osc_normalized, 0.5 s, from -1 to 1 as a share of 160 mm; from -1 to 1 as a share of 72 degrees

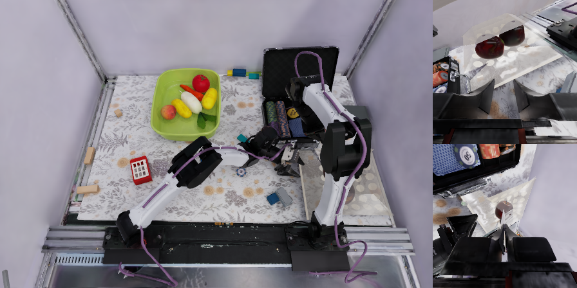R 315 -343 143, -5 -57 -82, -2 -82 57, 2. L 250 -282 33, -35 -92 -19, -91 38 -18, 49. Camera -182 6 950, 51 2 -86, 1 -100 -2

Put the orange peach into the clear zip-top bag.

[0.000, 0.000, 0.000, 0.000, 0.000, 0.000, 1.00, 0.116, 0.513, 0.269, 0.122, -0.044, 0.067, -0.10]
